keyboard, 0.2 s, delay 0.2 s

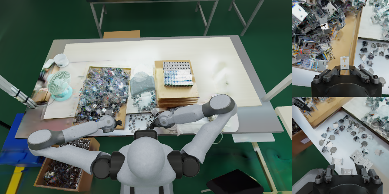R 14 1240 469, -37 91 17, 64 12 76, 54. L -218 1236 495, 12 93 36, 97 -19 14, 21. Camera 1319, -1 86 52, 100 1 0

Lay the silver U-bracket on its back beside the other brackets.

R> a6 r6 w4 i1 q2 j5 x1 L> d8 r6 w1 k1 l6 x21
